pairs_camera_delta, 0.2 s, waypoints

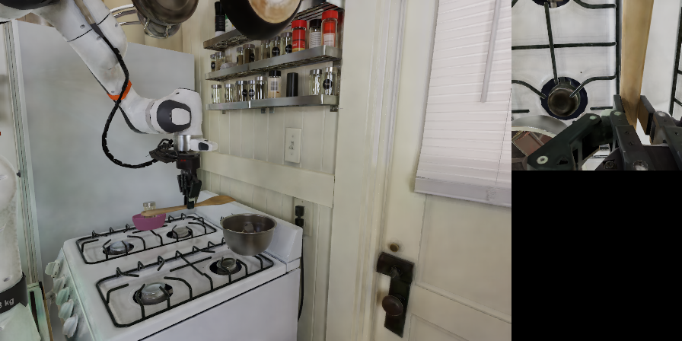R -211 106 896, -2 99 17, -59 -15 79, 19. Camera 451, 2 -99 -17

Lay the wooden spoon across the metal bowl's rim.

position x=+14 y=+2 z=-1 rotation rx=-0.5 ry=+2.2 rz=+0.2 grip=-19
